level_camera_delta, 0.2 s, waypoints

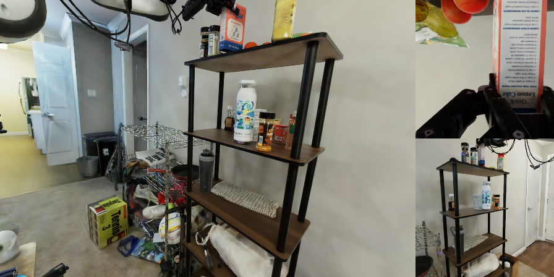R 85 -339 744, 82 28 50, -52 -1 85, 36. Camera 167, 1 22 98, 100 -4 0

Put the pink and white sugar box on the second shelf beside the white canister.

R481499480500497499464
